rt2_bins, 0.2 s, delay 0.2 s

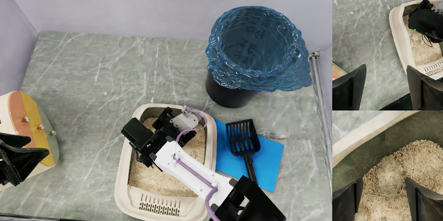R 367 -21 47, 70 -43 -56, -61 -77 -17, 65. L 227 281 308, 73 -47 -50, -38 -88 27, 59. Camera 156 -5 770, 34 3 -94, 8 -100 0

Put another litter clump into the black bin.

0 128 127 127 127 129 128 60 128 128 128 128 128 128 78
